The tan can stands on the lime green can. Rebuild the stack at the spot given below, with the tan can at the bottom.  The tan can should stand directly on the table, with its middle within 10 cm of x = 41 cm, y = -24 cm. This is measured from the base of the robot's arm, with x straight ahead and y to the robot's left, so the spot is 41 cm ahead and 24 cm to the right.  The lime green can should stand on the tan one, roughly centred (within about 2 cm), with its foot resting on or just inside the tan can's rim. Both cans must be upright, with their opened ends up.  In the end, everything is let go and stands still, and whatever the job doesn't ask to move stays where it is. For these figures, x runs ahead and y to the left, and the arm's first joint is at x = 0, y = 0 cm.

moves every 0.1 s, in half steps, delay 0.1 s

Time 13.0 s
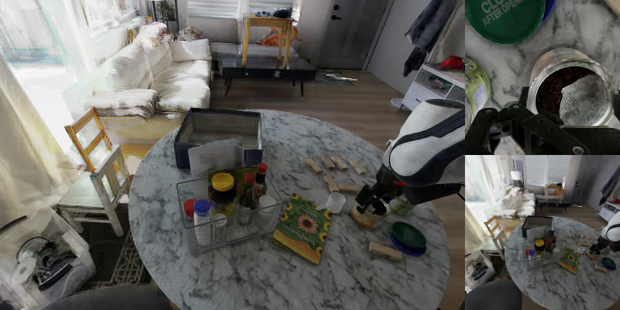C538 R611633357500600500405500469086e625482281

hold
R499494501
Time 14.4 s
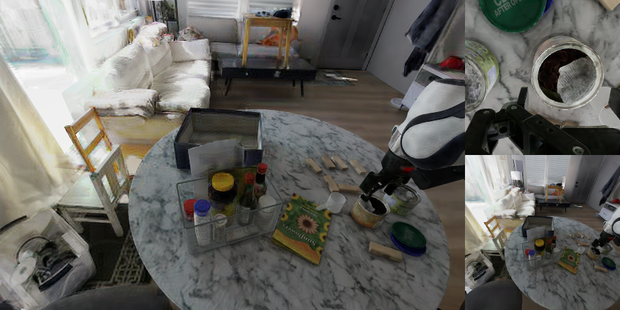C538 R611621360499600501405500468087e630478274

R600470494
R605490495
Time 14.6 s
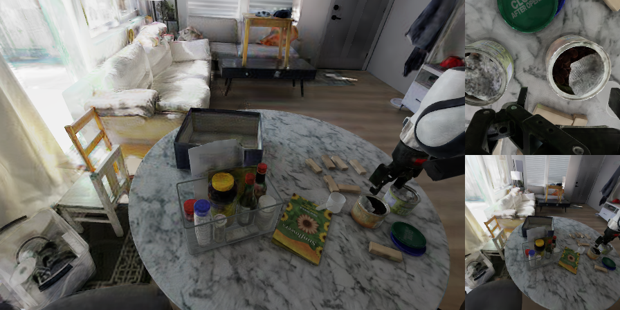C538 R617617361499600501405500470087e633477271

R603504497
R592508497
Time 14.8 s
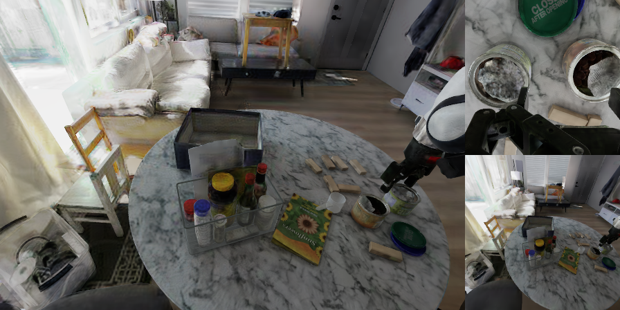C538 R625616362499600501404500470087e635476270

R579510499
R565512499
